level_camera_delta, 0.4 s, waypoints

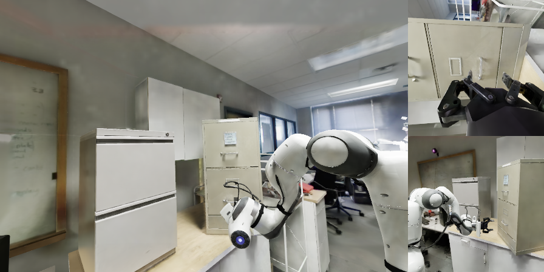R 174 372 913, 16 9 98, -1 100 -9, 88. Camera 591, 0 -7 100, 100 4 0

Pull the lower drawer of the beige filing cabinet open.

R506499603509492498500
